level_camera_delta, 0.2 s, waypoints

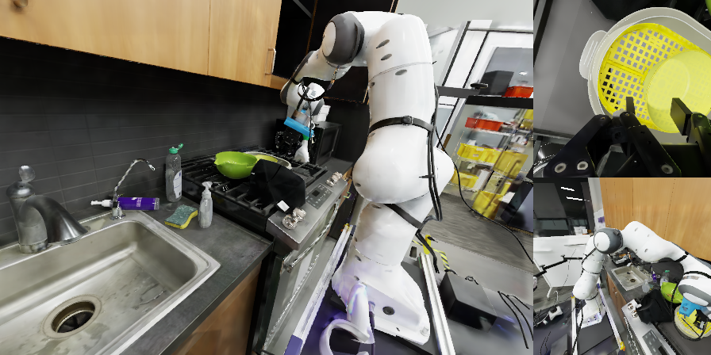R 114 274 1039, -32 95 2, -93 -31 17, 44. Camera 607, 5 37 93, 99 -14 0

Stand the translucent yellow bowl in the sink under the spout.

R491528508503501499494
